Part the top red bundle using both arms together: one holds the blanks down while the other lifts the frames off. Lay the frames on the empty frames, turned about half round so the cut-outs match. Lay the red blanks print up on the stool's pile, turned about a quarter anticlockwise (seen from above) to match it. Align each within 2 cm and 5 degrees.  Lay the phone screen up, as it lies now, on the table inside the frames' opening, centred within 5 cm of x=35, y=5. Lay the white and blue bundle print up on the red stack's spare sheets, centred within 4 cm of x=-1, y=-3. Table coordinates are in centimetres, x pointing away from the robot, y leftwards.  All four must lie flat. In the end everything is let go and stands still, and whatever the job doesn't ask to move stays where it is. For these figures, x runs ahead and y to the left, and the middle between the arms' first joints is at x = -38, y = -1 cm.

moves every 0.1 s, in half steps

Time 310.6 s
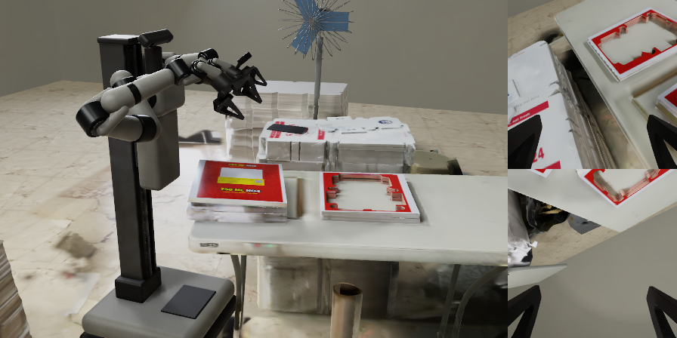C520 R497598653574561472559462571089e387596621 L506605757583542465451526417089e398592821

L501500502e500498500
L504502505496500501500e497496499
L509506512493498505500e497488499
L513506517490498508500e495482498
L517512523489498510500e494476496
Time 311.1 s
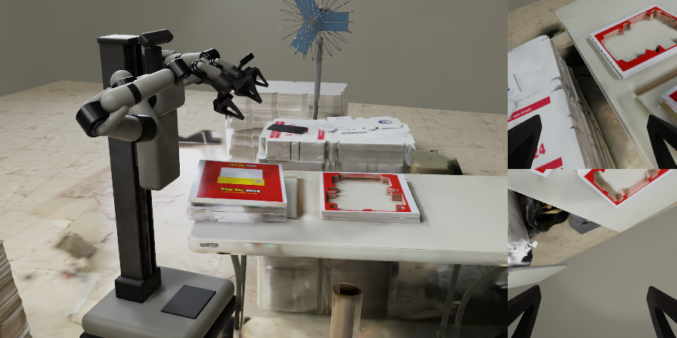C520 R497598653574561472559462571089e387596621 L508606761583544466453523415089e397589820

L519518527485498512500e493470494
L520524535484496514500e493464492
L521528545485494516500e495460491
L523532551485494516500e499456492
L523536557485494516500e501452491
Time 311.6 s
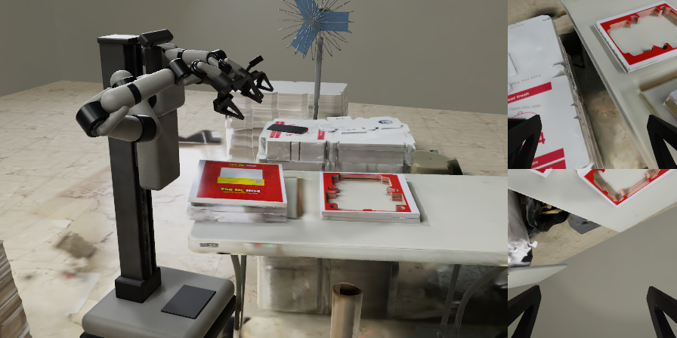C520 R497598653574561472559462571089e387596621 L514612771580549465455509411089e397580819

L524540564487492516500e507446489
L521542569488492515500e510444488
L519546574490492514500e517444487
L515548580492492514500e523444487
L511548581495492515500e529444485
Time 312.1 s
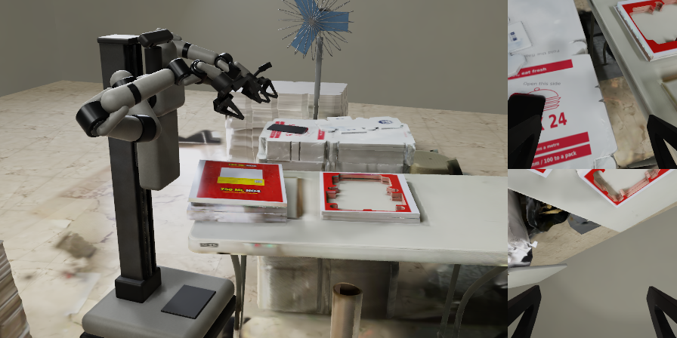C520 R497598653574561472559462571089e387596621 L519621787577555467461499408089e400567816

L508548580497494514500e536446487
L506546579499496513500e540450487
L501544577500498513500e544454486
L499540573502500512500e546458487
L497540567504500511500e549464488
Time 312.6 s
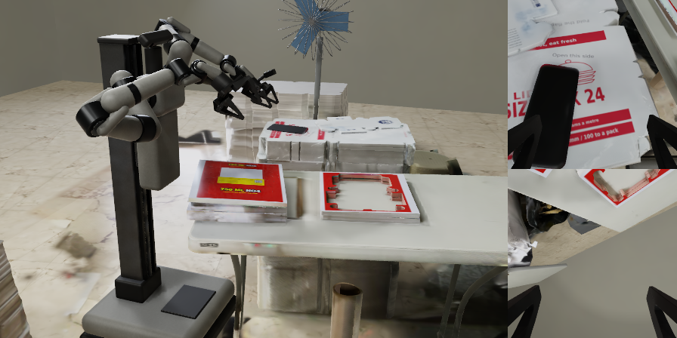C520 R497598653574561472559462571089e387596621 L521632808572563471465497406089e412555813

L497538561504502511500e549470488
L496532553504504511500e547476489
L494528547505506509500e545480490
L496524540505506507500e541484491
L495522532503506507500e538488492
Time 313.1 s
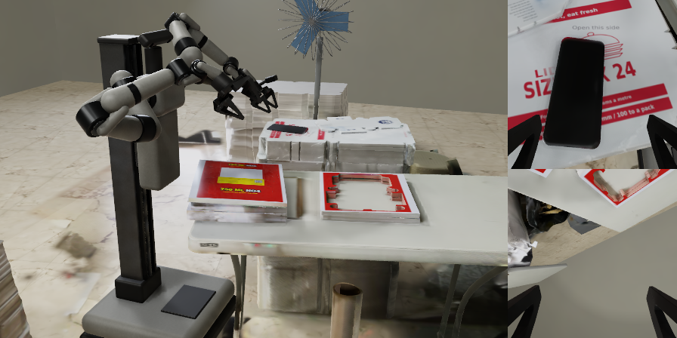C520 R497598653574561472559462571089e387596621 L521640820566570473462500407089e423550811

L496514525502506506500e530490493
L497508516501504504500e519494495
L500502511e511496496
L501496504e506498498
L503492501
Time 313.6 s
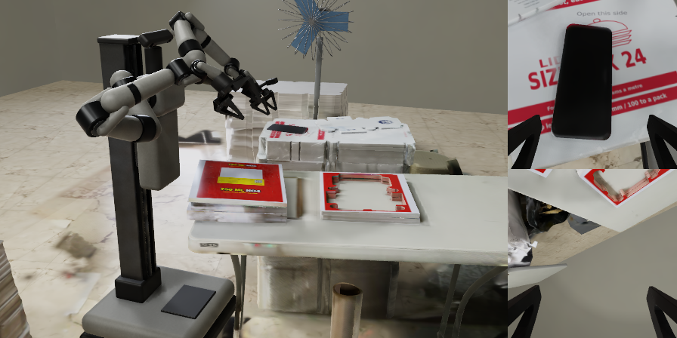C520 R497598653574561472559462571089e387596621 L520643823563573473461500408089e427549810

L502492499
L502492499
L502492499
L503494501
hold
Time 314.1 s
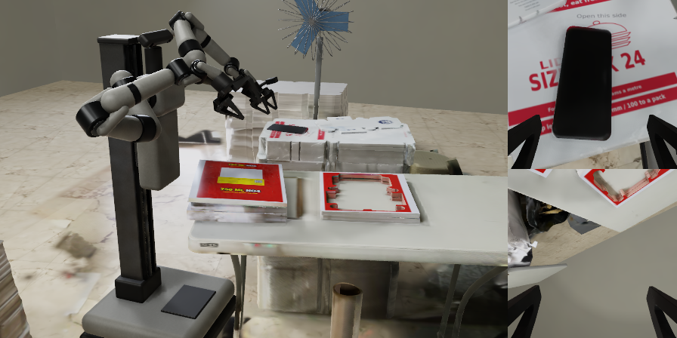C520 R497598653574561472559462571089e387596621 L520642824563572472460500408089e428549810

hold
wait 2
L510526503501504502500
L517550506501508502500
L513548500499506503500
L510546492497506503500
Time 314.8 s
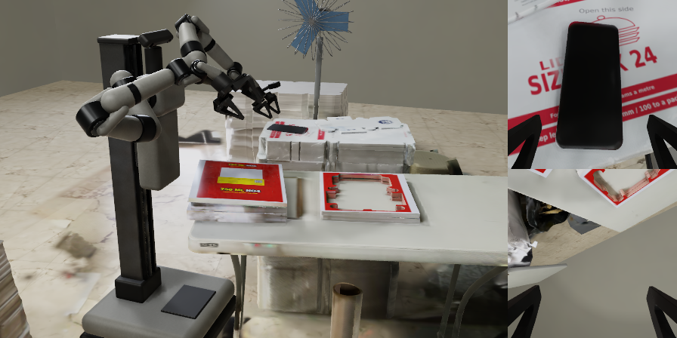C520 R497598653574561472559462571089e387596621 L523647825563572471458500409089e432552812

L508542499499506503500
L507544502
L504538494499506503500
L501528497
L495524498
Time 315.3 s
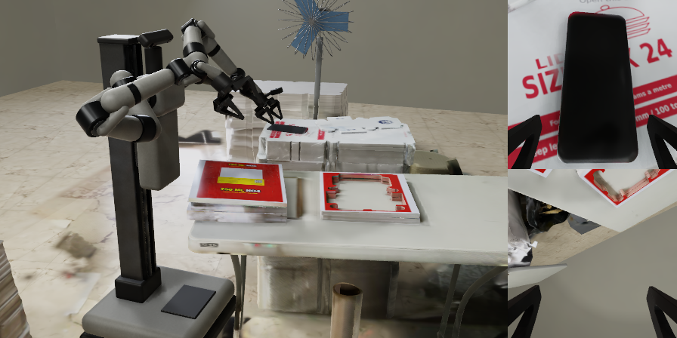C520 R497598653574561472559462571089e387596621 L526654826562572469455500411089e438556814

L494524496
L495524498
L496524500
L496522500
L496522500
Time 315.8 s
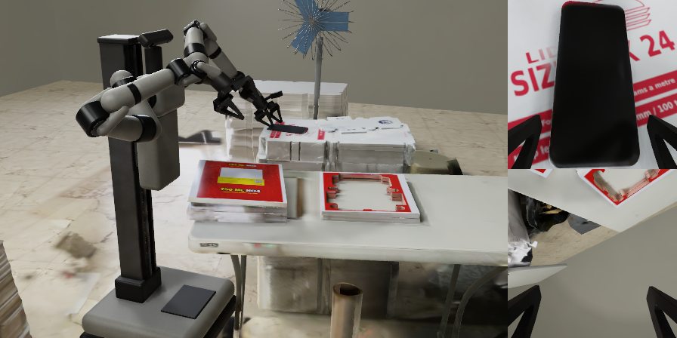C520 R497598653574561472559462571089e387596621 L526658825561572467454498411089e440558815

L498516501503498501460
L497512503503498501460
L497508503503498501460
L497508503503498501460
L497508503503498501460
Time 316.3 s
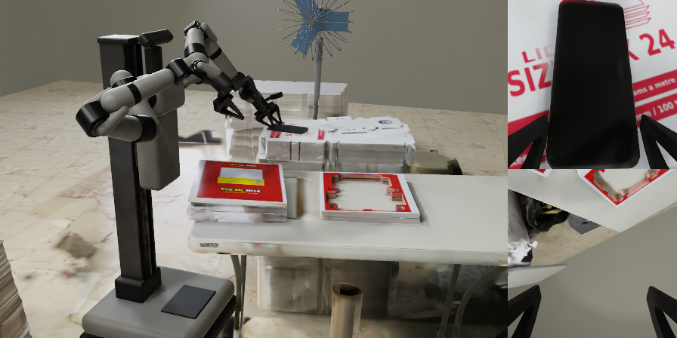C520 R497598653574561472559462571089e387596621 L526658825561572467454498411077e440558815

L497508503
L497508503
L497508503
L497506503
L497506503
L497508503
L497506503
L497506503
L497506503
L497506503
L497506503
L497506503
L497506503
L507464489
L516420473500500500490
L532416454
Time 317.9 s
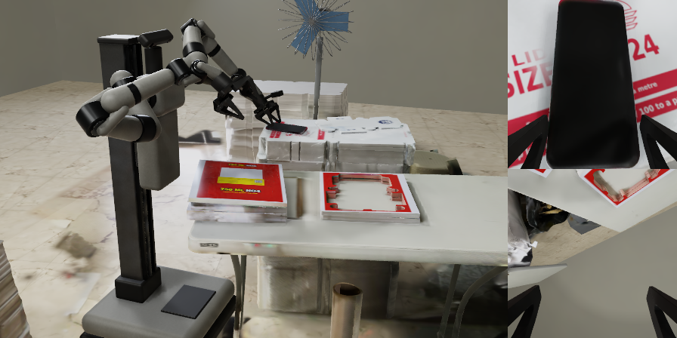C520 R497598653574561472559462571089e387596621 L526653821559574467454497411077e438556814

L550424450499504492490
L545450443497504497490
L530466465
L539468466500502494490
L547472455500504496490
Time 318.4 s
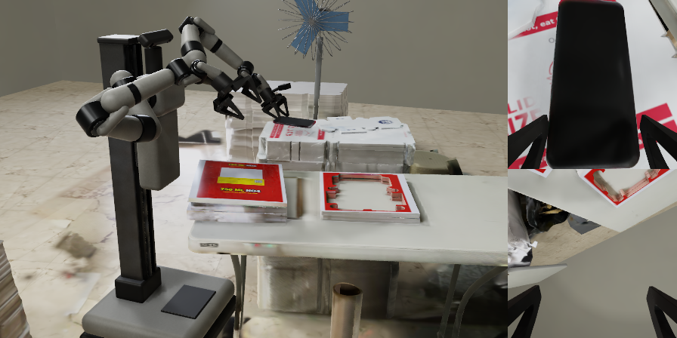C520 R497598653574561472559462571089e387596621 L533646811557574465451497413077e437554814

L558466438499506496490
L542472452499504496490
L539480462500504496490
L549482458501504497490
L563480445500508496490
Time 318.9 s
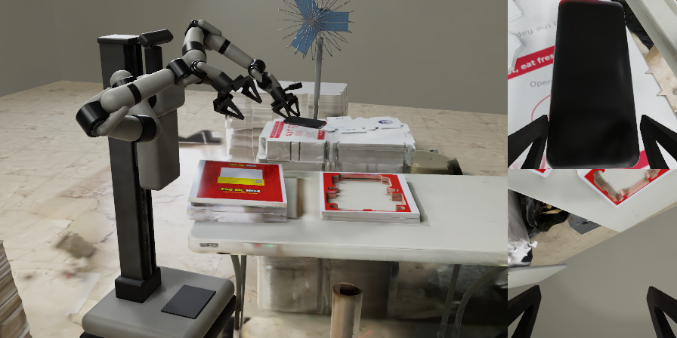C520 R497598653574561472559462571089e387596621 L544643798555574462446497416077e443558815

L543486461500506496490
L541492468501504497490
L548494463504504499490
L563486447503508497490
L542488459501508497490
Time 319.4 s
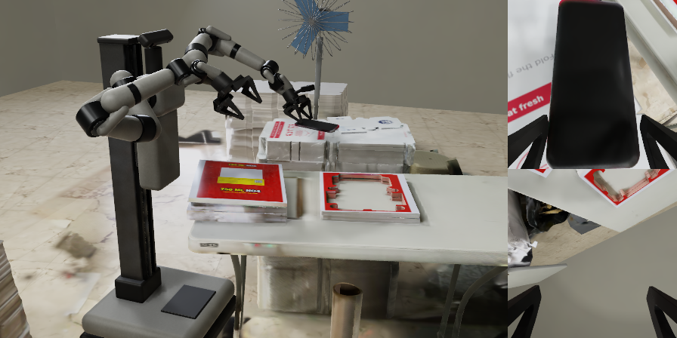C520 R497598653574561472559462571089e387596621 L554643787552575459441497419077e452565817

L541492468501506497490
L550494462504506499490
L560490444503510497490
L543490454500508496490
L539492462501504497490
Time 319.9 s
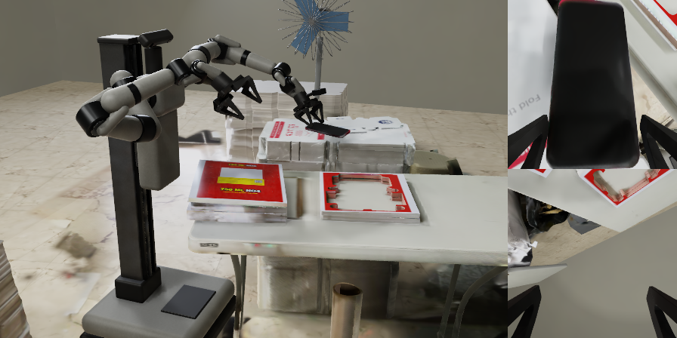C520 R497598653574561472559462571089e387596621 L564645777549576458436499423077e462575816

L547492461504504499490
L559486442500508496490
L539486449497506497490
L533486451497506499490
L544480447500506496490
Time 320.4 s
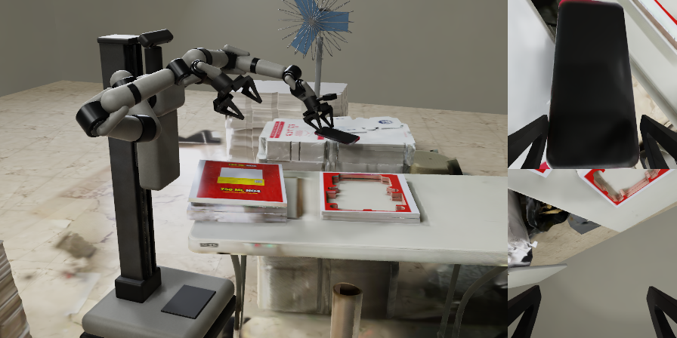C520 R497598653574561472559462571089e387596621 L574647769548579460434502425077e472585812

L555474430498508494490
L533476439495508498490
L526478439493508498490
L532476437496506500490
L540474425495506498490
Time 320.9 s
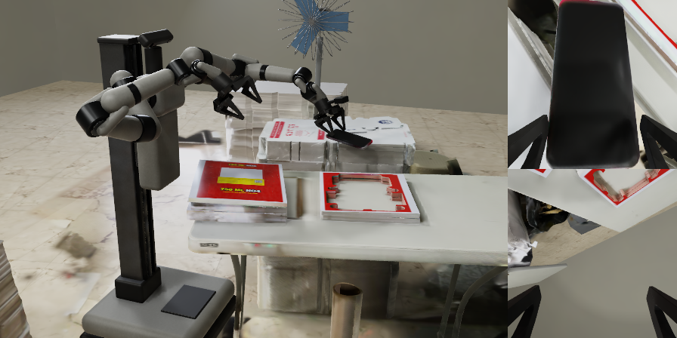C520 R497598653574561472559462571089e387596621 L583647757548579461432505427077e481592803

L524472433493506498490
L521472435493504498490
L525474435497500497490
L532472424496498495490
L523472440495498493490
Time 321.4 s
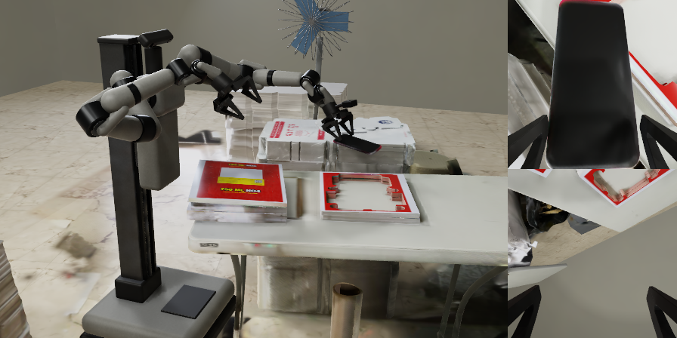C520 R497598653574561472559462571089e387596621 L587647740546578458431502428077e488596792

L519472448497494493490
L517476447499488492490
L515478424497486493490
L508476435493494494490
L503482445496492495490
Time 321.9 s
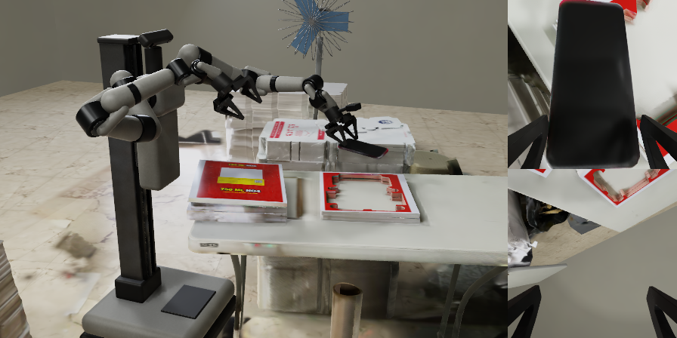C520 R497598653574561472559462571089e387596621 L589647726552576462437505423077e492601783

L503486450498486494490
L499494428496486495490
L495496440495494498490
L496496450497492497490
L499496451499486496490
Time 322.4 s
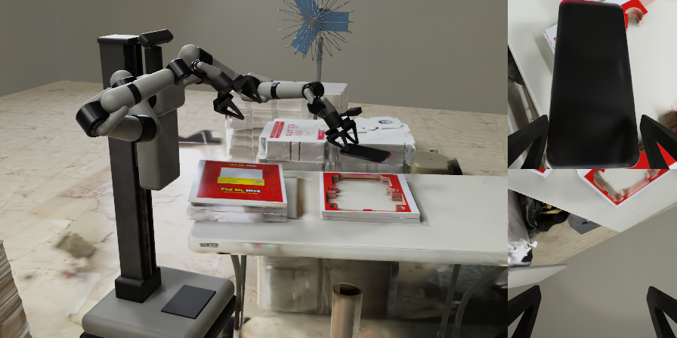C520 R497598653574561472559462571089e387596621 L588649714558575468445507417077e494606774

L493502430497486497490
L490498440493494498490
L496496448495494498490
L501500451496490495490
L492506433497490497490e480600401
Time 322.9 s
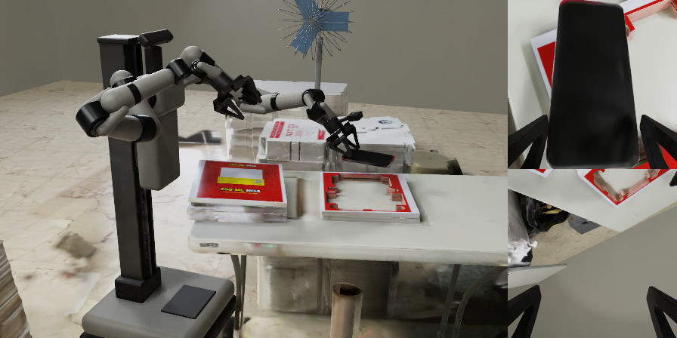C520 R497598653574561472559462571089e387596621 L588649701563573472452508413077e493615761

L480518435494496502490
L479524433495502504490
L497508446496498500490
L500506438497496497490e490504438
L498494448495498498490e489506447
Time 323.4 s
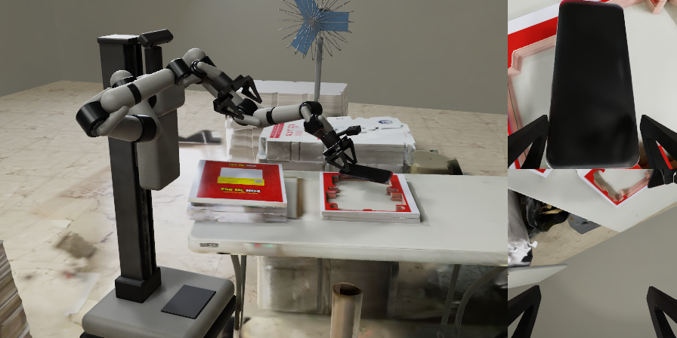C520 R497598653574561472559462571089e387596621 L583657686561575473453506412077e490623746

L498506448493504498490
L498524443493508503490
L497536435493510505490
L496510444492510501490
L502504461489512500490e495500481
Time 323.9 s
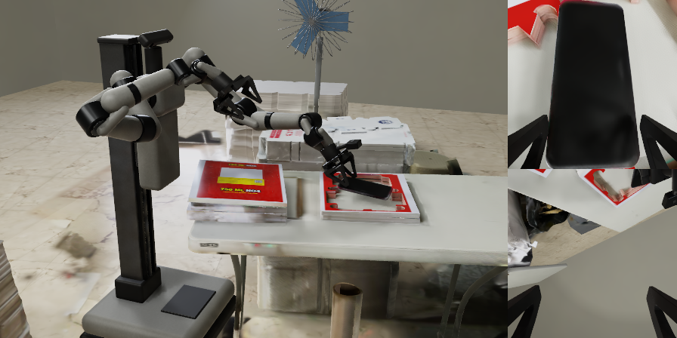C520 R497598653574561472559462571089e387596621 L581666676558576471451504413077e489620738

L509516478491514499490e497504491
L503536486493512503490
L496540489493510505490
L500524487493508503490
L505506485492508501490
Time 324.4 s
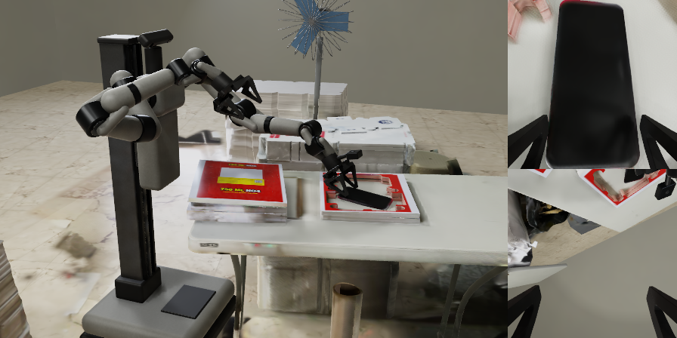C520 R497598653574561472559462571089e387596621 L582676674555576465444502417077e488621736

L505496485493508498490
L506492487493506498490
L505498490494504500490
L503502490494502500490
L503500490494502500490
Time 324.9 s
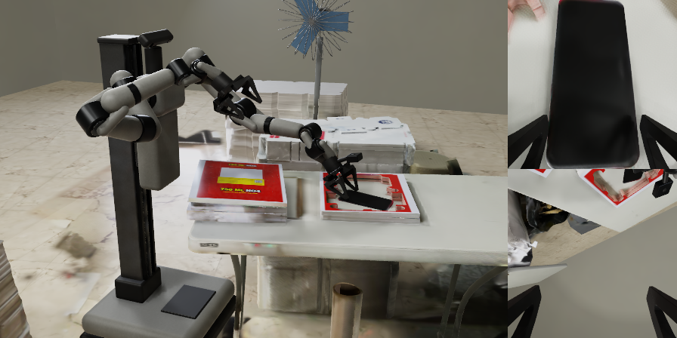C520 R497598653574561472559462571089e387596621 L582677674555576464443502418077e488620735

L502504493494502500490
L502504495494502502490
L502500495494502502514
L500500496497504503514
L500498496496504501513
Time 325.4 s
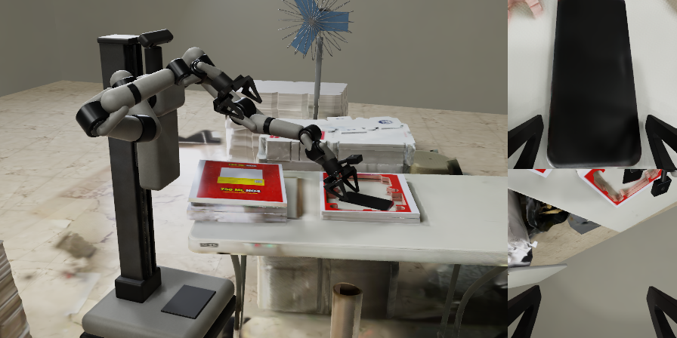C520 R497598653574561472559462571089e387596621 L582679673555575464443503418087e488619734

L502494493494502502500e499504503
L502492493494502500500
hold
L494510500
L500506504
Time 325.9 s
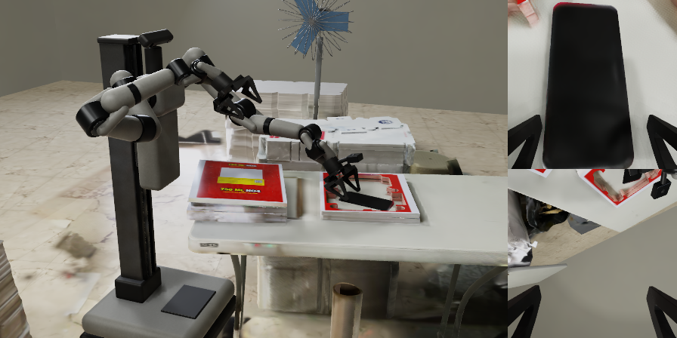C520 R497598653574561472559462571089e387596621 L582678672555574461442501419089e488620734

hold
hold
L502496499
L502496499
hold
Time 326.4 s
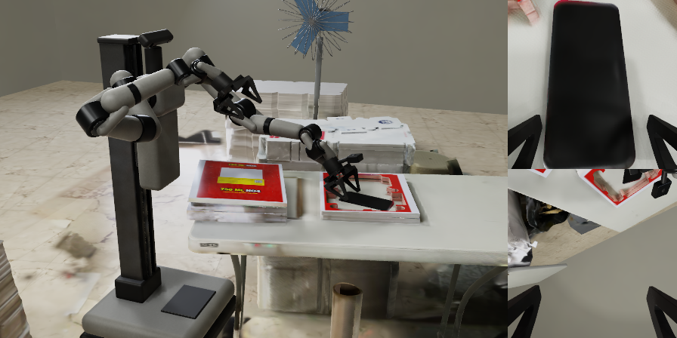C520 R497598653574561472559462571089e387596621 L583678672555574461442500419089e488620735

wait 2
L495474498503514497500
L490446495507530491500
L484454502509536490500
L481478513513536495500
L475490513516536498500
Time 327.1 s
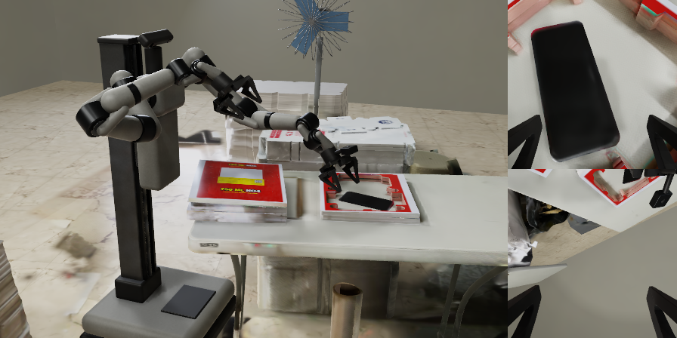C520 R497598653574561472559462571089e387596621 L578670671546575453422509438089e490621744

L473486512516536498500
L472474506516536496500
L471476509516534498500
L467476508518534497500
L467474508518536496500
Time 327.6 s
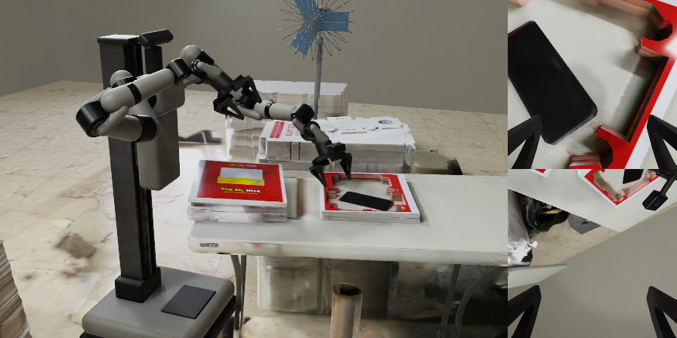C520 R497598653574561472559462571089e387596621 L568665671530582451406515468089e493613754

L464464507517536494500
L462460506516536492500
L456452502513536489500
L452448498513538489500
L455454500514538493500e501438525
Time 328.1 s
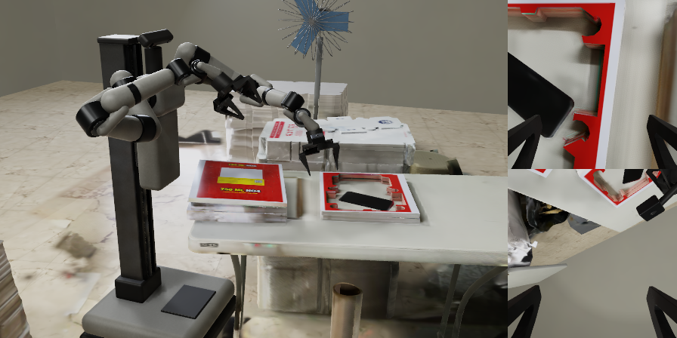C520 R497598653574561472559462571089e387596621 L555656671519587454403523502089e494603761

L459458498515536494500
L463460499515536494500
L461466498515538494500
L466476500515538494500
L468480501516536496500
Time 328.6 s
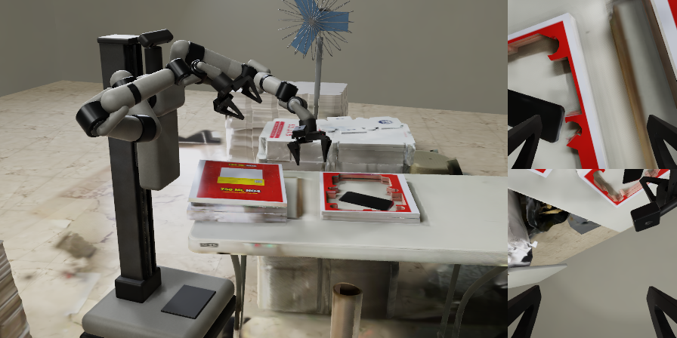C520 R497598653574561472559462571089e387596621 L545648670508592461410523537089e494591763

L470484500518536496500
L474486499517536494500
L477488500517536494500
L475492501515538494500
L476492498515538494500
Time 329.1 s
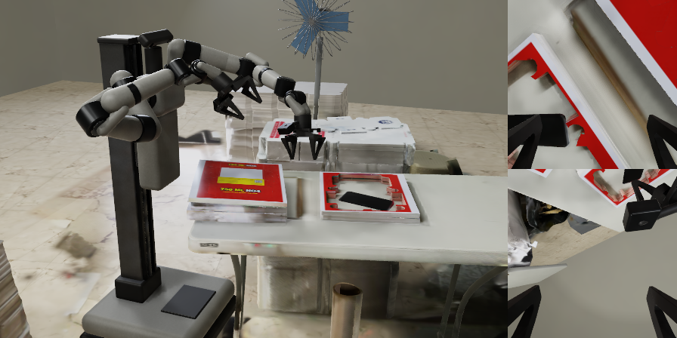C520 R497598653574561472559462571089e387596621 L538645670501596473428519566089e493585762

L476494498516538496500
L478494498514538497500
L477494496511540496500
L476494498511538496500
L476492498511538496500
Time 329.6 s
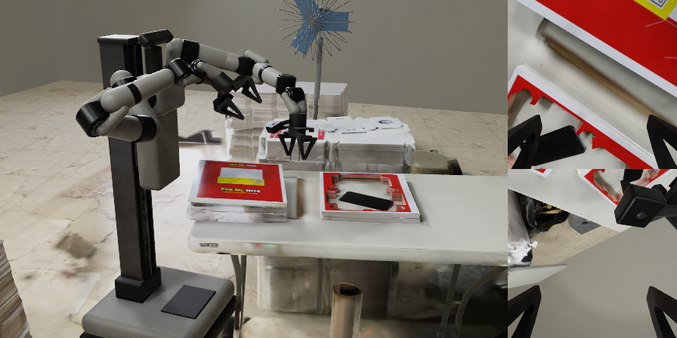C520 R497598653574561472559462571089e387596621 L533643670497599484455513588089e492582760

L478492498513538495500
L482494498511534496500e494478477
L488494496507524497500e492476479
L490492497507524495500
L486494497509528495500
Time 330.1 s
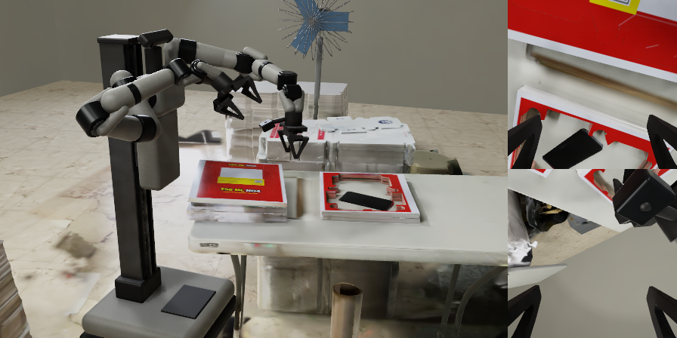C520 R497598653574561472559462571089e387596621 L529641670498600493479506598089e491578755

L487498500507524497500
L490496502509528497500
L491494505511534496500e490480474
L492496501507522497500e490480478
L496494495501508497500
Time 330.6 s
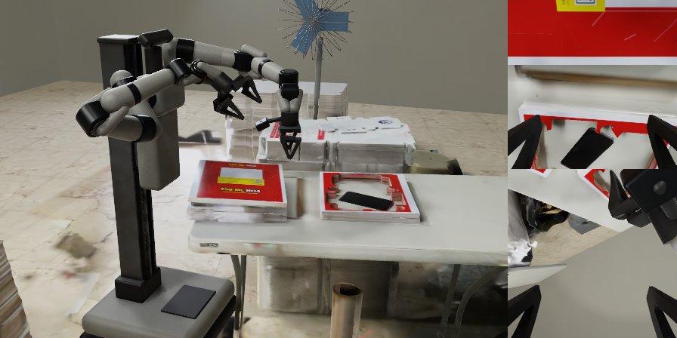C520 R497598653574561472559462571089e387596621 L527640671501600502500498600089e490576752

L497498493
L498500494
L498500494
L498500494
L499500496
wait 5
